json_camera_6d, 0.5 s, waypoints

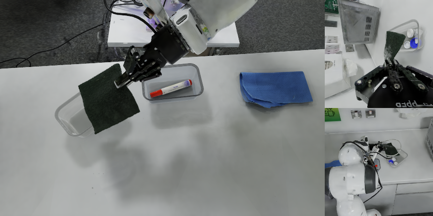R -94 -56 475, -79 57 22, 39 19 90, 6. Camera 552, 0 -46 -89
{"arm": {"position": [-0.094, -0.056, 0.475], "rotation": [-0.473, -0.799, 0.372, 0.387, 0.191, 0.902], "gripper": 0.006}}

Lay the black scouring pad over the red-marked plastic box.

{"arm": {"position": [-0.147, -0.071, 0.491], "rotation": [-0.536, -0.753, 0.381, 0.358, 0.207, 0.911], "gripper": 0.000}}
